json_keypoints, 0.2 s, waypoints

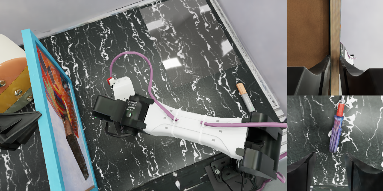R 265 5 84, 32 3 -95, 0 -100 -3, 50. L 305 195 331, 50 -86 -5, 2 -4 100, 15. Camera 142 2 757, 27 -10 -96, -35 -94 0
{"right": {"points": [225.9, 1.9, 197.7, 264.7, 40.1, 85.2, 264.7, -29.5, 83.1]}, "left": {"points": [244.4, 298.8, 336.3, 305.3, 194.6, 348.2, 304.5, 196.1, 313.1]}}

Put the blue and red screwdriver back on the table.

{"right": {"points": [221.9, 9.7, 184.9, 262.2, 45.4, 72.2, 262.8, -23.9, 71.7]}, "left": {"points": [241.3, 304.9, 336.5, 302.8, 201.6, 343.2, 302.6, 202.1, 323.2]}}
